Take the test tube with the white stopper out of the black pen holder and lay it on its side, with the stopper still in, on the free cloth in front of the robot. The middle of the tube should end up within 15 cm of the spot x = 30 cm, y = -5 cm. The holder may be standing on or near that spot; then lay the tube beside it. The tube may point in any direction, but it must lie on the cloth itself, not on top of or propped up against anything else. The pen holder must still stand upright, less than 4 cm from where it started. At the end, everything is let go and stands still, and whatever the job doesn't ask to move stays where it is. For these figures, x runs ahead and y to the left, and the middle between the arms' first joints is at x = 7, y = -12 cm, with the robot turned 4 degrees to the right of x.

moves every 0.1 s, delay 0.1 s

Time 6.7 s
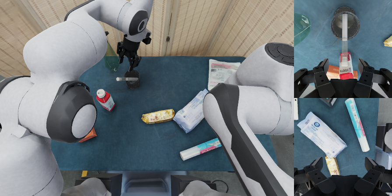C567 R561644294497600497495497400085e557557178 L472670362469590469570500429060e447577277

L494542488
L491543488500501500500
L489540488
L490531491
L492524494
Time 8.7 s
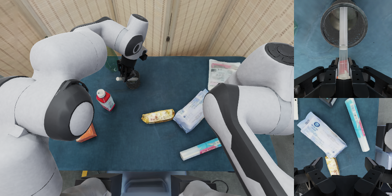C567 R561644294497600497495497400085e557557178 L468689357469590469569500428017e445577277

L501500500500500500483
L501500500500500500483
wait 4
L498492499
L497485498
L494470495
L492458492
L491447486499504498490
L492441482498508495490
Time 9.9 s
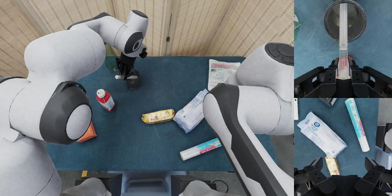C567 R561644294497600497495497400085e557557178 L467681357468590471569502428017e445573273

L496446476498512492490
L501454471497514489490
L502472474497511491490
L502487481497506493490
L502498489497503495490
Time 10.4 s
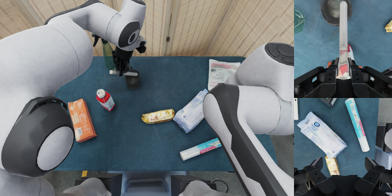C567 R561644294497600497495497400085e557557178 L465664350469592476559499419017e442564263

L503504495497502495490
L504505498497501495490
L504504499497501495490
L503502500498500496490
L502501501499500497490
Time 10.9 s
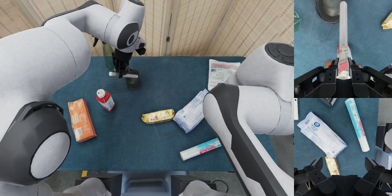C567 R561644294497600497495497400085e557557178 L466665349471592474558495419017e442563261

L502501501
L502501501
L502501501
hold
hold
